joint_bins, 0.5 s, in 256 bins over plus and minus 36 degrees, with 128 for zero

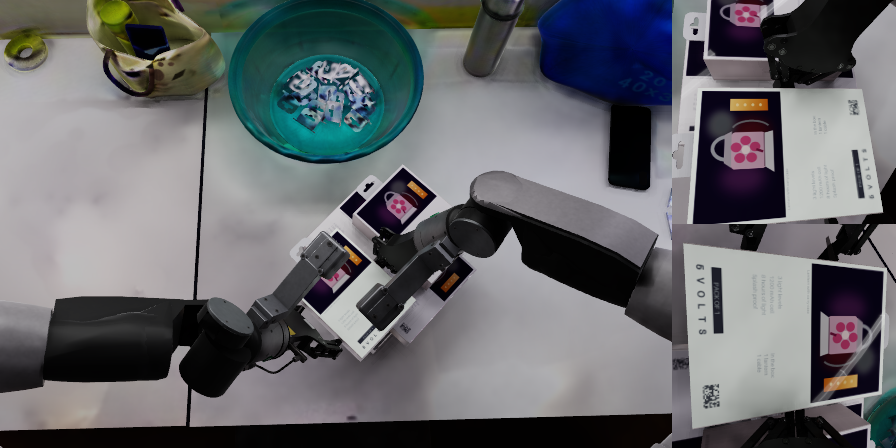R joints 106 49 -121 -108 20 1 48, 381 -82 141, 7 40 -91, 68 65 34, 0. L joints -106 42 121 -134 -132 24 38, 284 17 139, 20 -39 -90, -71 -69 14, 70. Camera 147 -9 1021, 32 -1 -95, -2 -100 0

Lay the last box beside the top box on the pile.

125 127 126 128 126 130 125 0 132 126 130 130 133 125 128 255
